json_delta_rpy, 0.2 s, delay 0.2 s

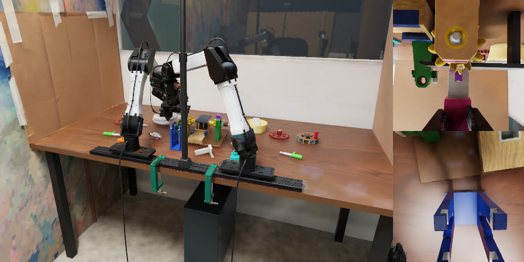R 169 113 143, 26 1 -96, -5 -100 -2, 79. L 364 148 129, 3 -87 -49, 100 5 -2, 17. Camera -982 -405 575, 88 32 -36, 34 -94 0

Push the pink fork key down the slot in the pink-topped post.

{"right": {"grip": 0.85}, "left": {"position": {"x": -0.5, "y": -0.3, "z": -4.3}, "rotation": {"roll": -0.3, "pitch": 0.5, "yaw": 0.0}, "grip": 0.00}}
